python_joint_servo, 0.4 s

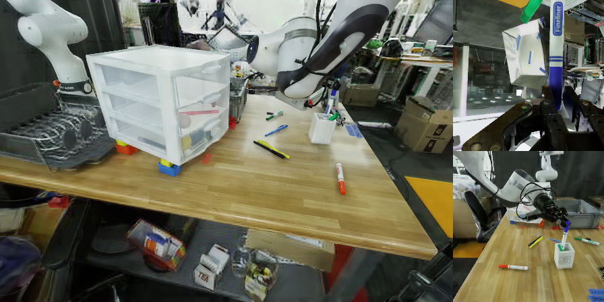R joints 36 54 -36 -86 -41 108 122, 665 -133 212, -9 -93 -37, 100 -8 -3, 14. Camera 190 531 424, 73 -40 -55, -47 -88 2
arm.servo_j([0.620, 0.936, -0.628, -1.509, -0.721, 1.884, 2.128])
arm.gripper.move(0.014)

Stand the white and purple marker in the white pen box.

arm.servo_j([0.590, 1.008, -0.593, -1.465, -0.689, 1.910, 2.159])
arm.gripper.move(0.000)
